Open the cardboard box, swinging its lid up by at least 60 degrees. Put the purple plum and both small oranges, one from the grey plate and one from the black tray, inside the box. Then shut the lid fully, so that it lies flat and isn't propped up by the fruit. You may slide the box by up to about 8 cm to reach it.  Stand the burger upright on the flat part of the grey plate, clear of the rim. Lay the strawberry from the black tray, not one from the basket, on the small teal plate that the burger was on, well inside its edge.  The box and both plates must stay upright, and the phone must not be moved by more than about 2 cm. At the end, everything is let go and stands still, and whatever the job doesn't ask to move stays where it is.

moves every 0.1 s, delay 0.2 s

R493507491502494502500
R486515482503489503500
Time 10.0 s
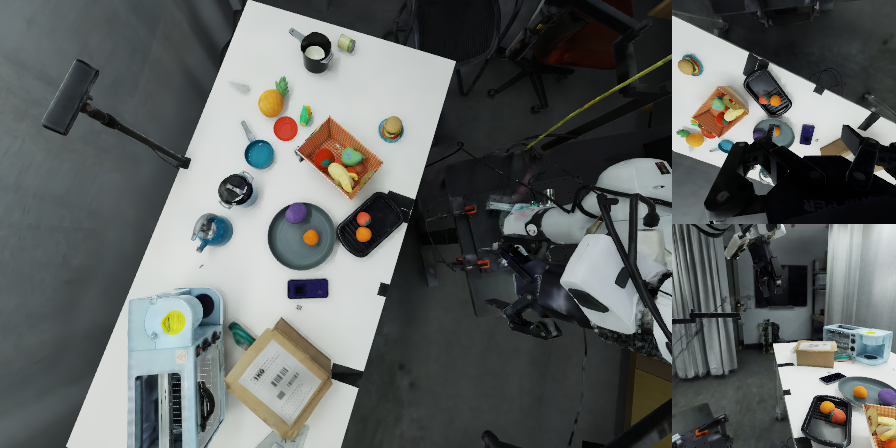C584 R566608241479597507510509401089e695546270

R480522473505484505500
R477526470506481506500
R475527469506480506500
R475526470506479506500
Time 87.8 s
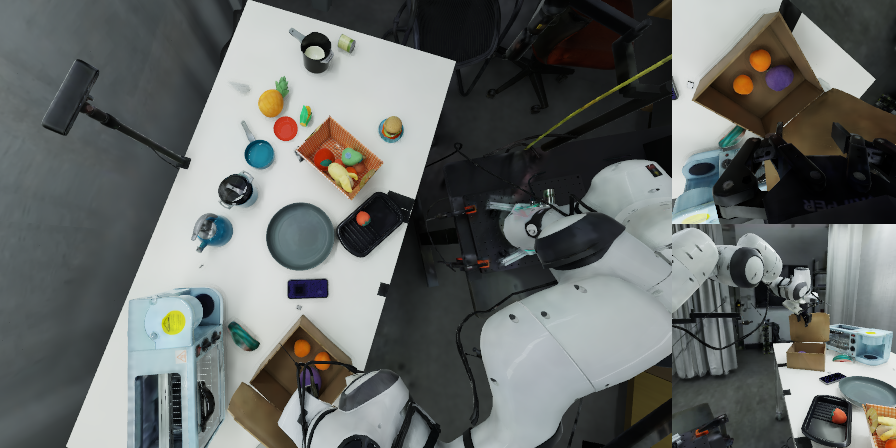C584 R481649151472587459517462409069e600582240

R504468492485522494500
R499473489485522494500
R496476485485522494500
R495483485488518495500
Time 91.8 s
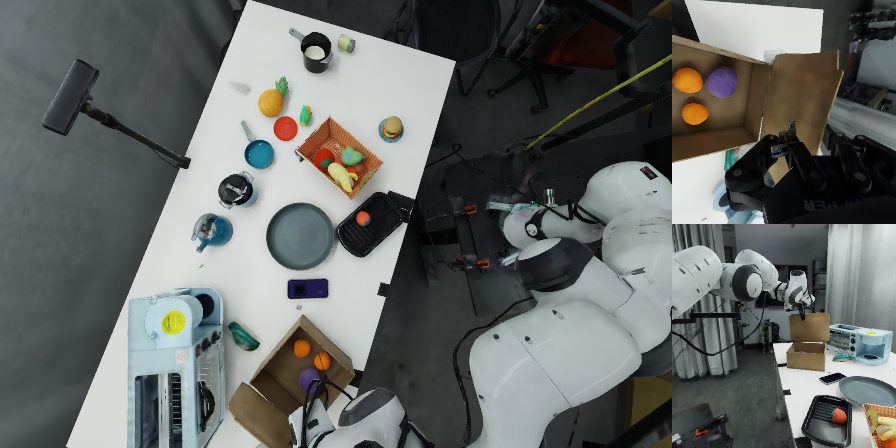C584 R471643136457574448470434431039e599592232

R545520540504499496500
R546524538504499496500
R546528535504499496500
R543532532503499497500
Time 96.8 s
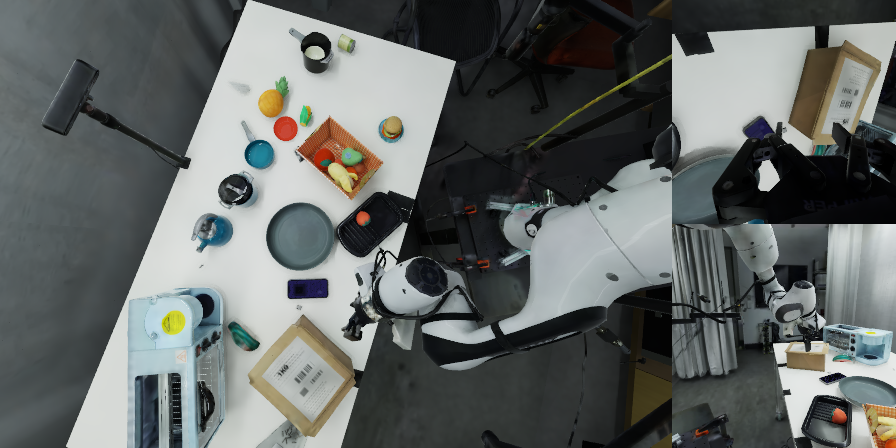C584 R507670205466584457464446424070e617556270

R514497549505499498506
R514497549505499498506
R514497549505499497507
R513497549506499497500
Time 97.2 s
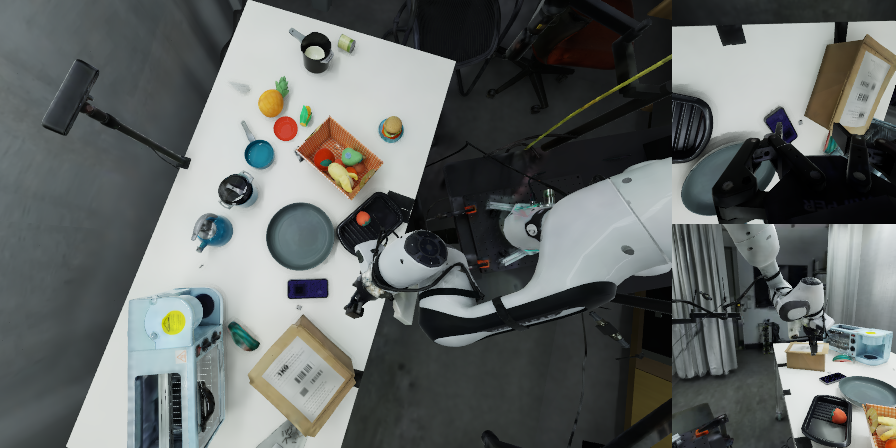C584 R508670219469586460464450421073e621554273

R513497550506499498500
R513497551506499498500
R513498552506499498505
R514498552506500498505
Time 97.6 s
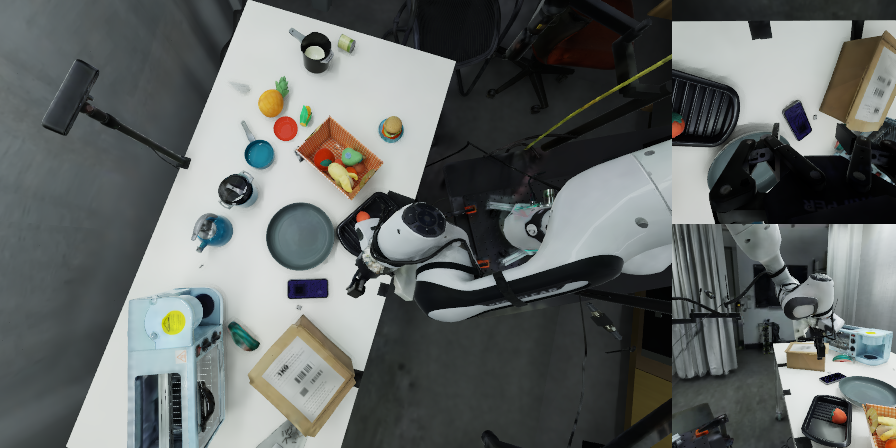C584 R510670233472588462464454419078e624552276

R514498551506500498506
R515498551506500497500
R515498550507499497500
R515498551507499497500
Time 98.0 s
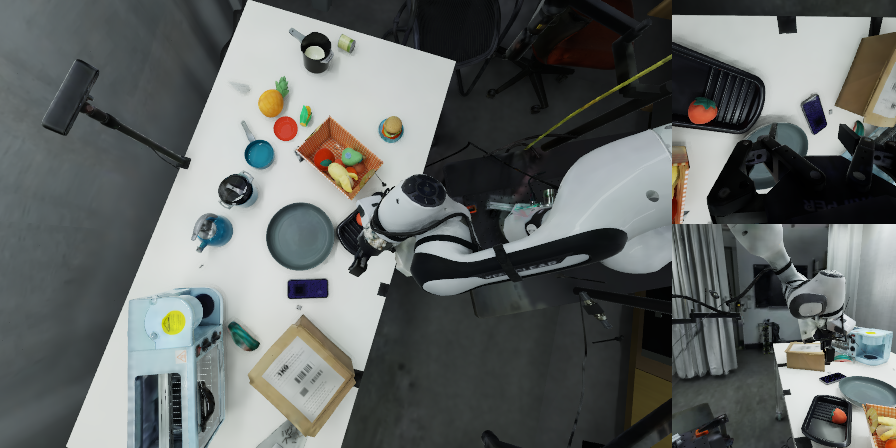C584 R512670247474590465464458417084e627550278

R516499551507499497505
R516500552507499497505
R517500552507499497500
R518500552507498497500
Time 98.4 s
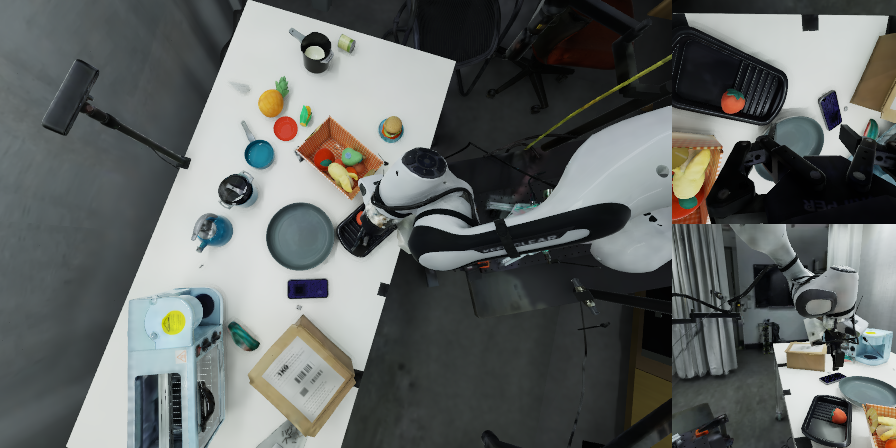C584 R515671261477592468463461416087e629549279

R518500551507498497500
R518500551507498497500
R518500550507499497500
R518500550507499497500
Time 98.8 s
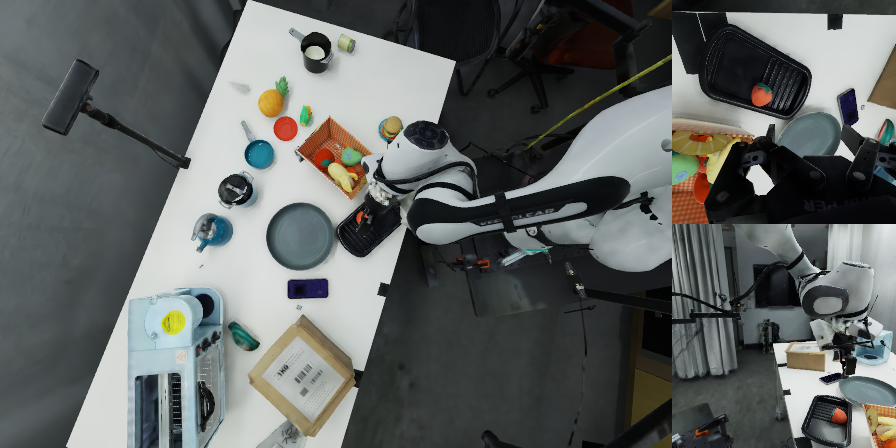C584 R519672275480594471463466414089e631549281

R519500550507499497500
R519500549507498497500
R519500549507498497500
R519500549507498497500
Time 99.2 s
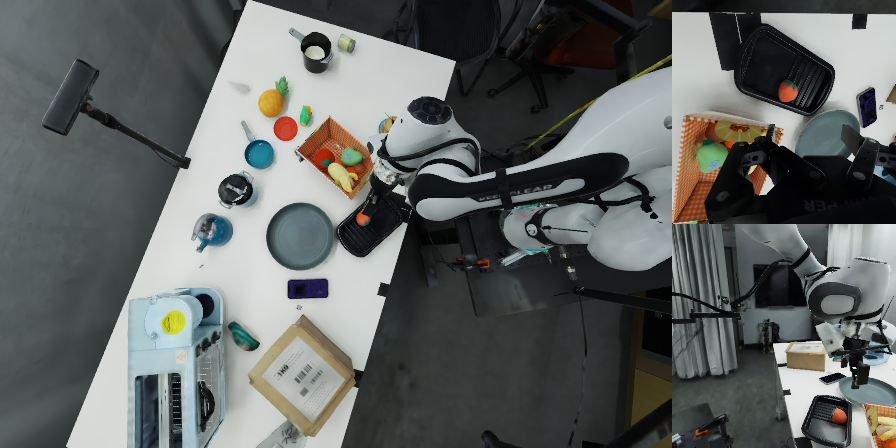C584 R523673289483595475463470412089e632549283

R519499549507499497500
R519499549506499497500
R519499549506499497500
R518499549506498497500
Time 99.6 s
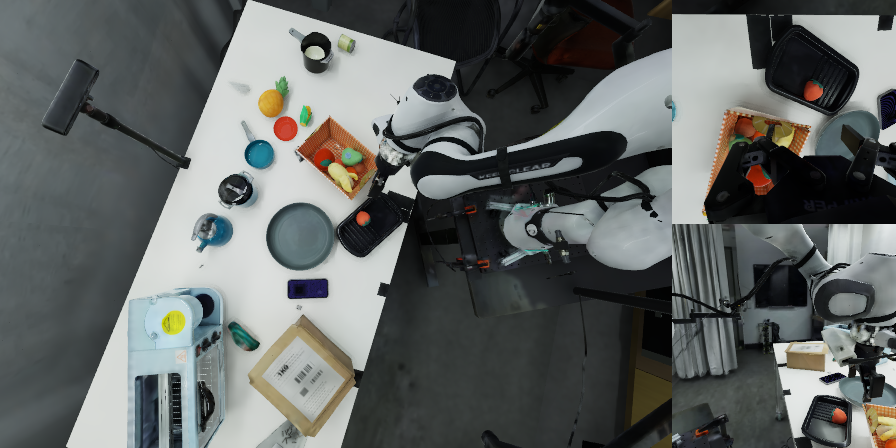C584 R528674303486597479464475410089e633549285

R518500549506498497500
R518501548506498497500
R517504548506498497500
R516506548506498496500
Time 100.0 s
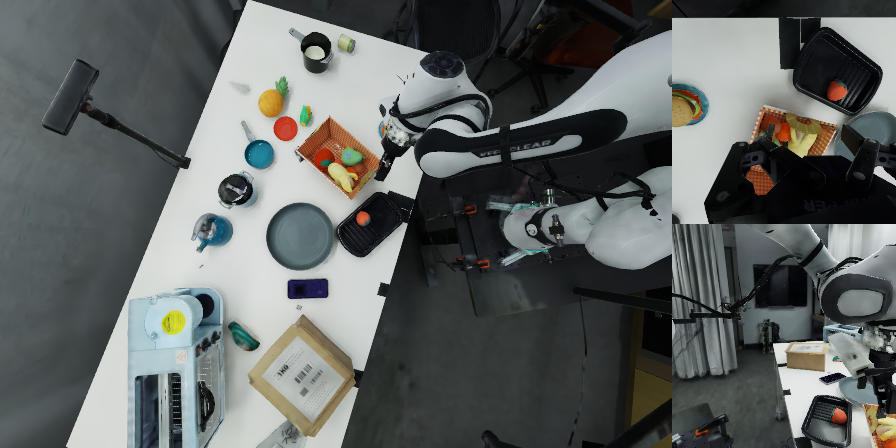C584 R534675316488598483464479409089e634549288

R515510548506498496500
R514513548506498496500
R513516548505499496500
R513518548505499496500
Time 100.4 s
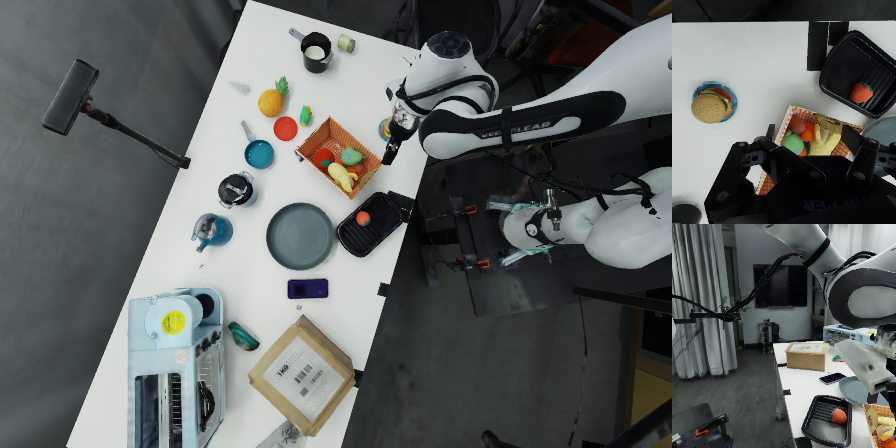C584 R539676329491599487465485408089e635549290

R512521548505498497500
R511523547506498497500
R510525546506498497500
R509526546506498497500
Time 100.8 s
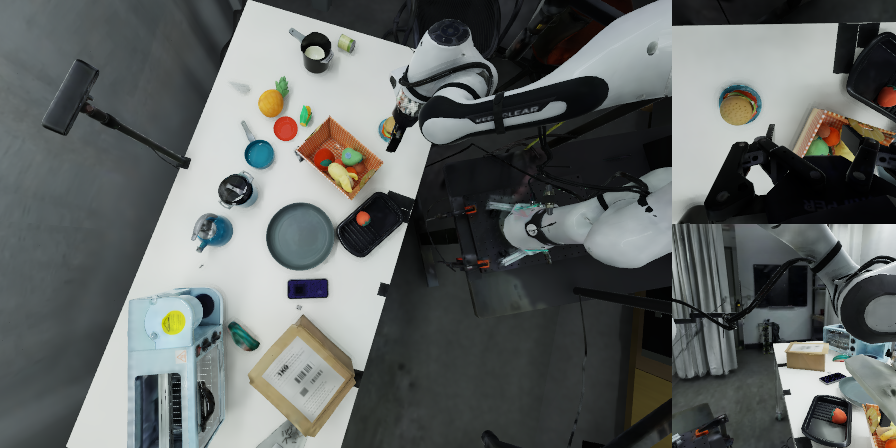C584 R545681341495599490465489407089e633552295

R506527544506498498500
R504525540506498499500
R503523535506499499500
R500516526505499499500
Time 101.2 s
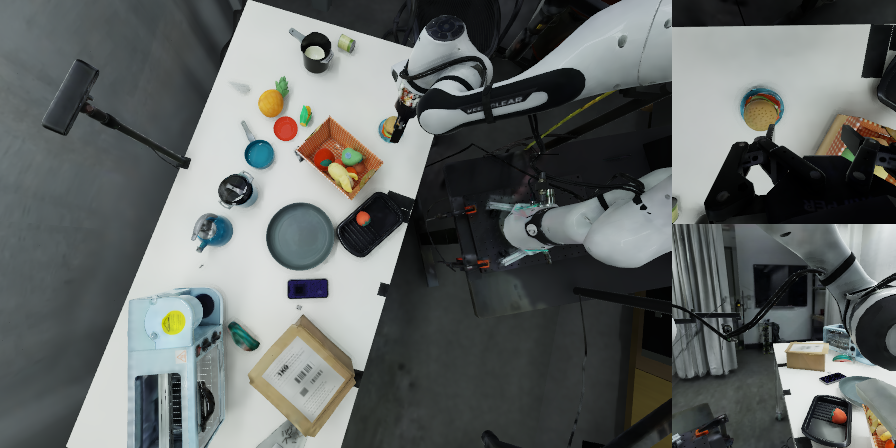C584 R549687352498600493466493406089e630555300

R499513522505499500500
R498510521505499500500
R499510520505499500500
R499510520504499500500
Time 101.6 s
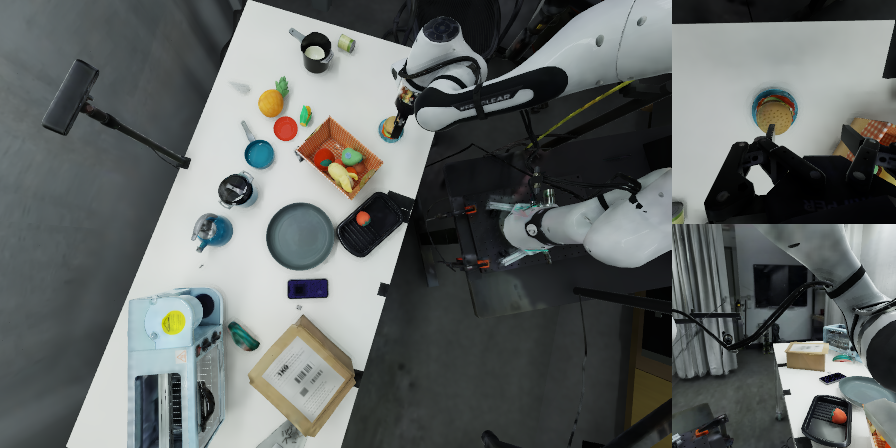C584 R551692358499600495466495406089e628558303

R499510519504498500500
R499509519504498500500
R499509519505499500500
R499509518505499500500
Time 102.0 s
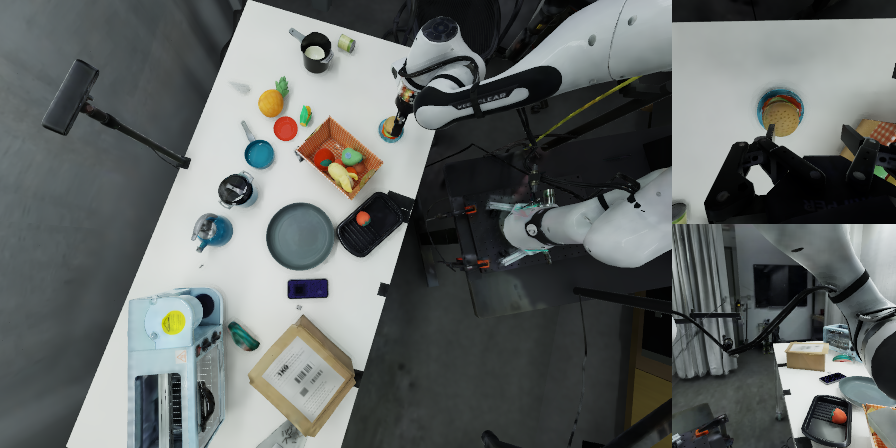C584 R552694360500600496467496406089e628559305

R498507515504499500500
R497506513504499500500
R496504511504499500500
R497503511504499500500
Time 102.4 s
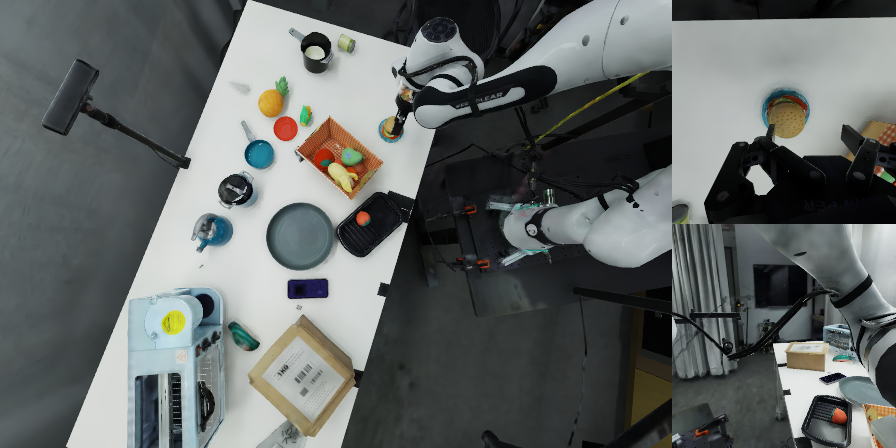C584 R553696363501600496467497406089e627560306

R497503510504499500500
R497503510504499501500
R497503508
R498503505
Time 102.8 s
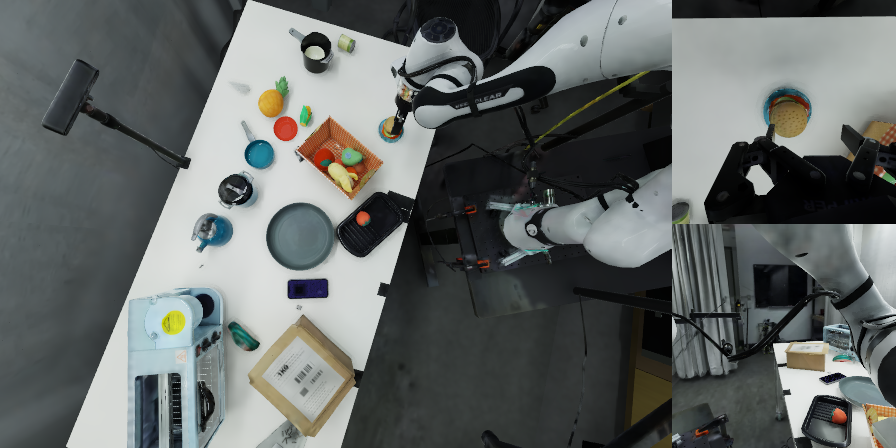C584 R552696364501600498468498405089e627560306

R498501502
hold
hold
hold
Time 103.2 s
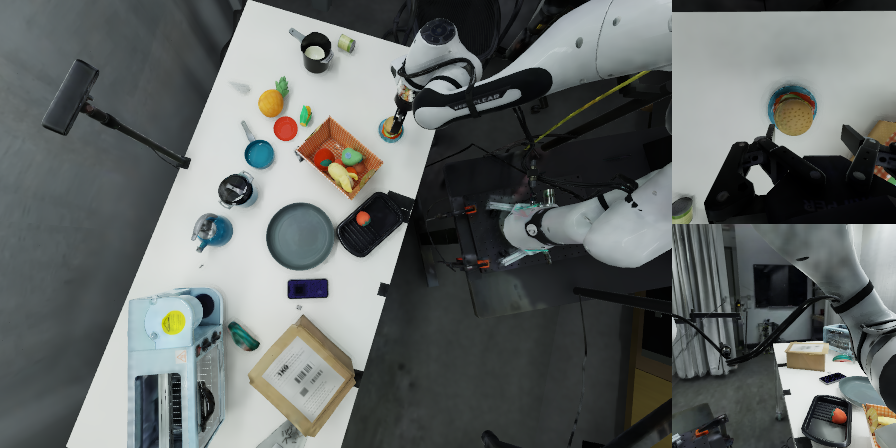C584 R552697366500600500469500405089e626561307

hold
hold
hold
hold
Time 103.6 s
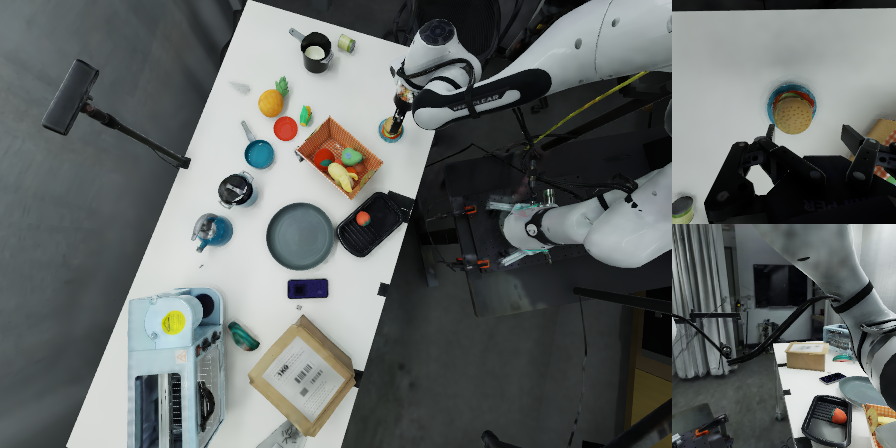C584 R551696366500600500468500405089e626561307

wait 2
R503507507
R505515514
R504526514
R502536511
R499538506
R498536503
R497527503
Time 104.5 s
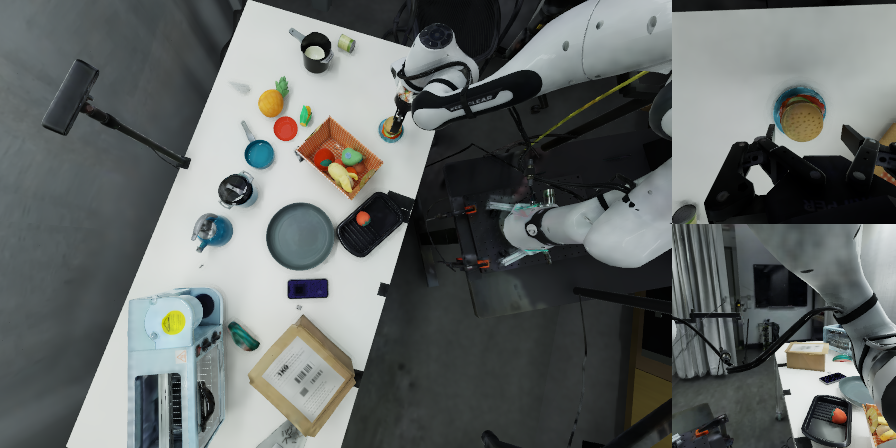C584 R553702368500600501467501406089e624564309

R497518503
R497509504
R497504503
R498502503
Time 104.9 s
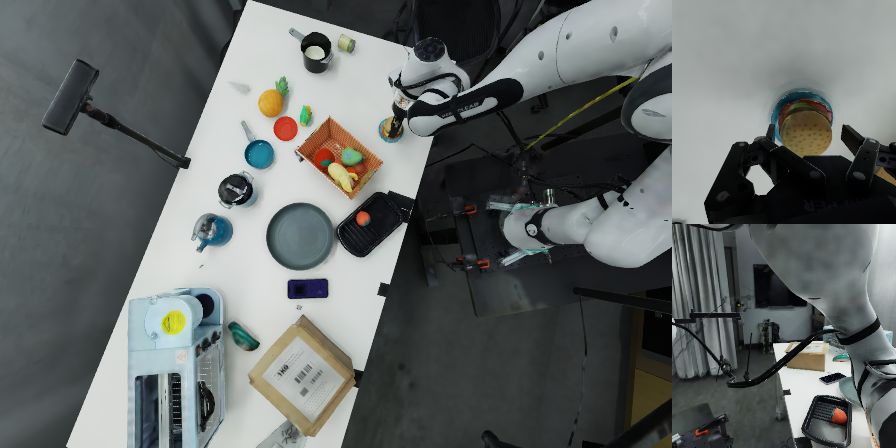C584 R553711368500600500467500406089e621568312

R498502502
R499503502499499500460
R499503501499499500460
R499503501499499500460
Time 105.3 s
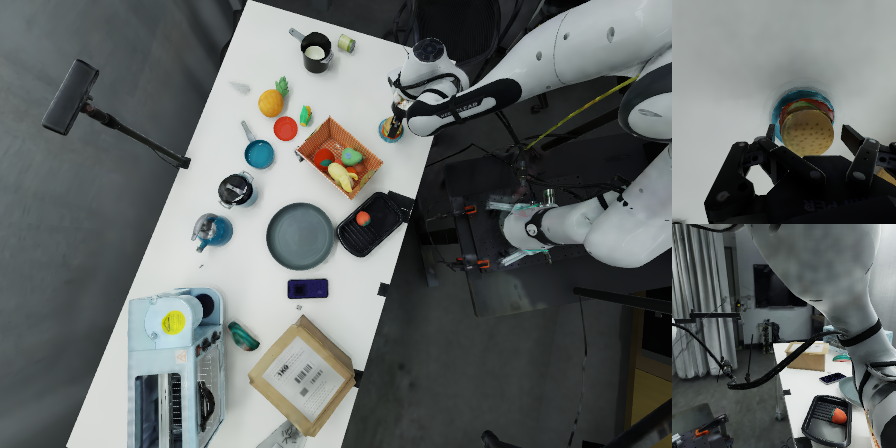C584 R553711369500600500467500406088e621569313

R500503501499499500460
R500495500499499499460
R501487499499500499460
R501470499499500499460
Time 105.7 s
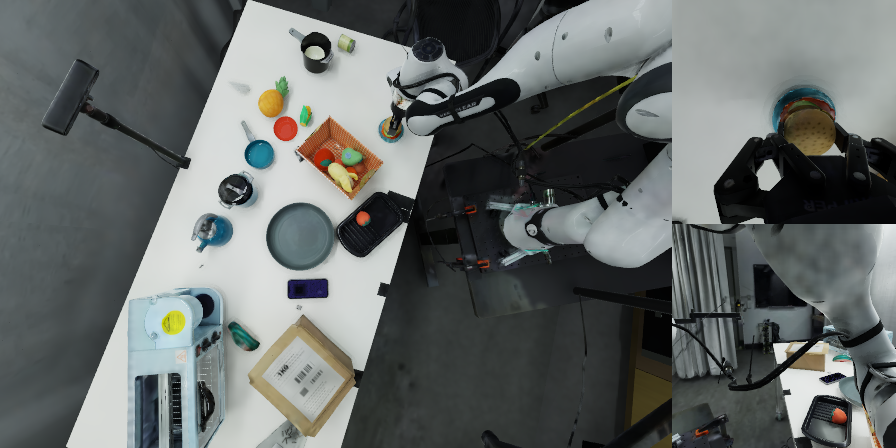C584 R552711369500600500467500405066e621569313

R502453498499500499460
R500436493
R498426487
R492423477
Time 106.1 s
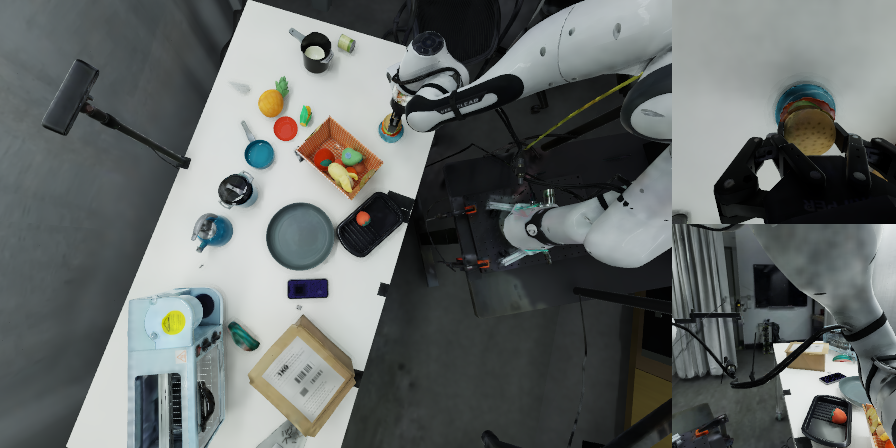C584 R552706371500600501468501405066e622567312

R488426469
R492448471
R497469478
R503486485498503500490
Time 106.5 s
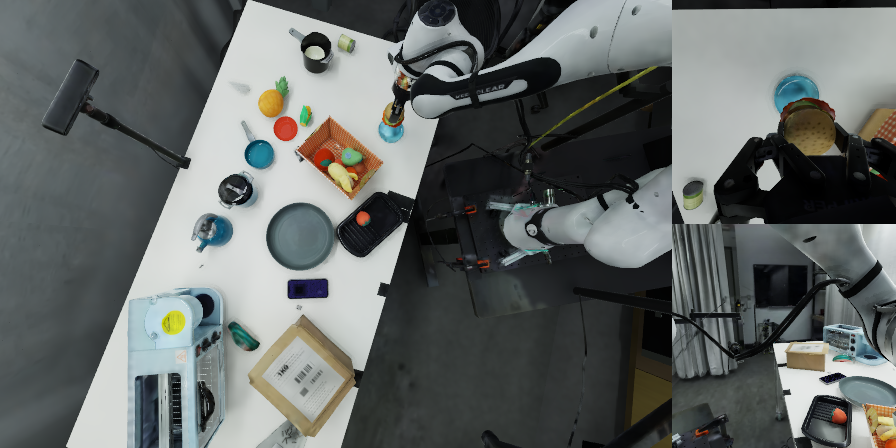C584 R547684367500600501470501405066e627559305

R506495489498503500490
R507497490498503500490
R506496491498503500490
R505495492
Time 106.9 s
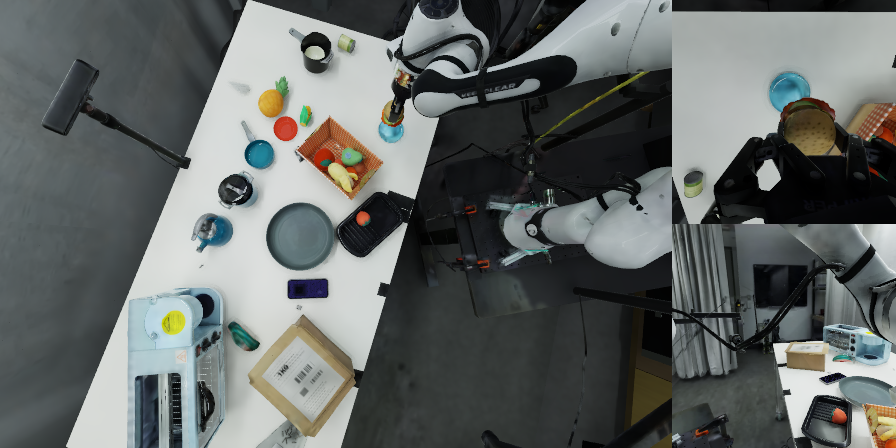C584 R546682366500600501470501405066e628557302

R504494494
R503494495
R502495497
R501498498
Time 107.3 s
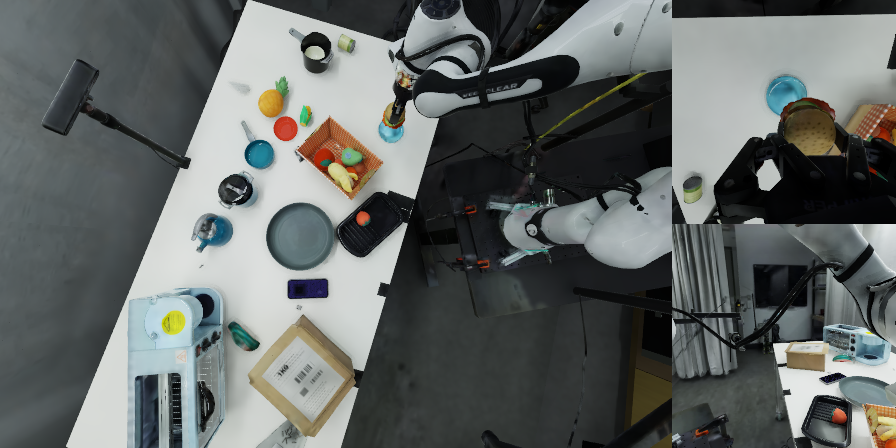C584 R547681364500600500468500405066e629556301

hold
hold
R499502501
R499501501
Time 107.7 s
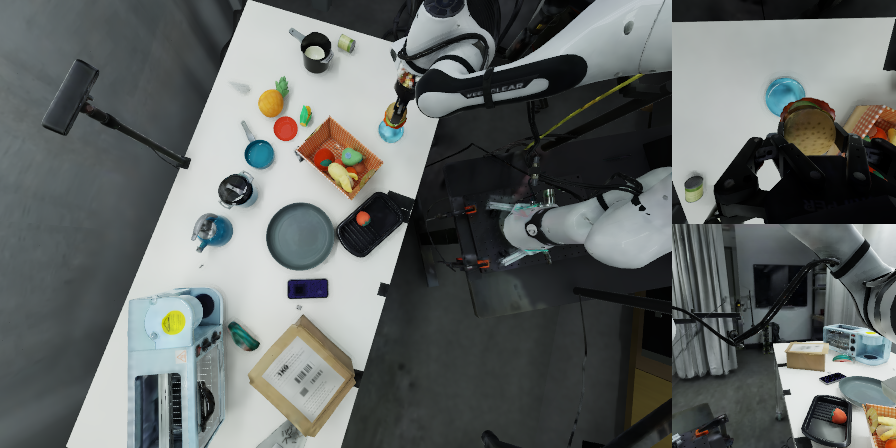C584 R548680363500600500467500405066e630555300

R498501501
R498501501
R498501501
R498501502
R498501502
R492491493
R485481485500499500490
R479474476
R475469470500498500490
R474471466
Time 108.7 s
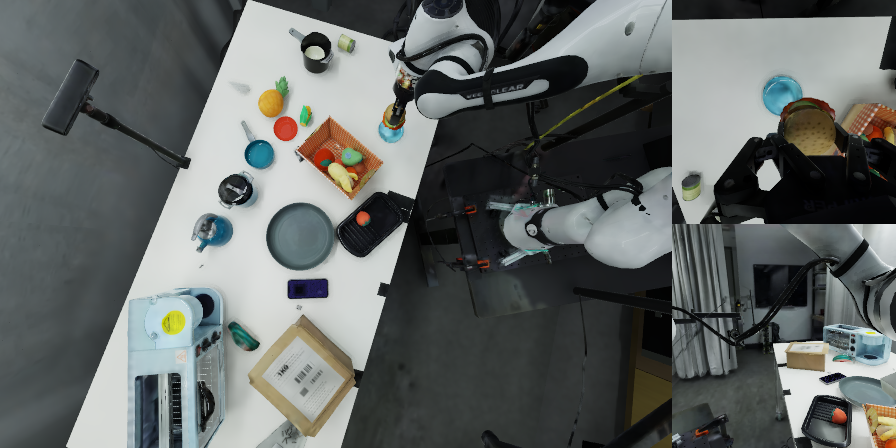C584 R546679361500600499468499405066e630555300

R474475464500498499490
R474482464
R473487464500498499490
R472492465
